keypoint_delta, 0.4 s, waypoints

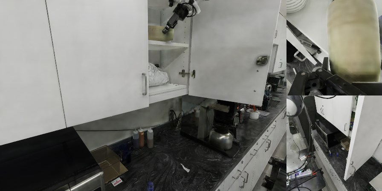R 120 -153 845, -64 76 11, 19 1 98, 88. Camera 685, -1 23 97, 100 2 0

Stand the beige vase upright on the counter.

R500504496509503543496500464
